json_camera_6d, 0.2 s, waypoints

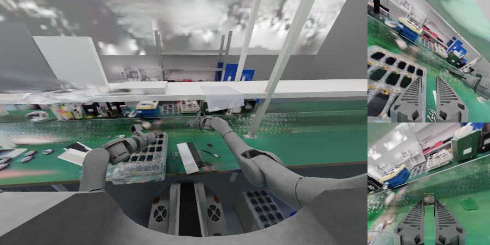R 53 21 938, -32 5 94, 91 28 30, 34. L -179 87 722, 23 -6 97, 83 -51 -23, 46. Base. Camera 594, -1 -86 -52
{"right": {"position": [0.053, 0.021, 0.938], "rotation": [0.254, -0.958, 0.134, 0.911, 0.284, 0.299], "gripper": 0.034}, "left": {"position": [-0.179, 0.087, 0.722], "rotation": [-0.512, -0.856, 0.070, 0.826, -0.514, -0.232], "gripper": 0.046}, "base": [0.000, 0.000, 0.000]}

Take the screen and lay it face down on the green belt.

{"right": {"position": [0.062, 0.030, 0.947], "rotation": [0.137, -0.984, 0.113, 0.957, 0.161, 0.240], "gripper": 0.028}, "left": {"position": [-0.188, 0.107, 0.700], "rotation": [-0.424, -0.904, 0.050, 0.889, -0.426, -0.167], "gripper": 0.047}, "base": [0.000, 0.000, 0.001]}
